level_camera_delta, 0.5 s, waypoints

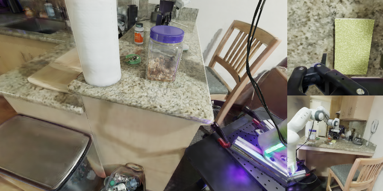R 126 258 859, -1 100 3, -52 2 -86, 87. Camera 311, 4 66 75, 100 -6 0

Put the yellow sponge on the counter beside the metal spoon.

R501449497497501499500
